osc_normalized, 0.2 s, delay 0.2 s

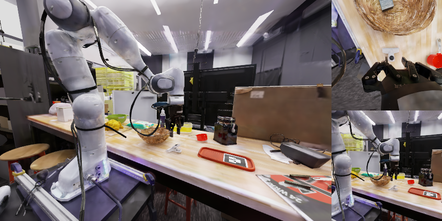R 256 -324 95, 2 1 -100, 94 -33 1, 55. Camera -294 -534 306, 89 44 -13, 44 -90 1

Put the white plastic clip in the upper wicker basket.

[-0.008, -0.022, -0.019, -0.010, -0.002, 0.026, -0.20]
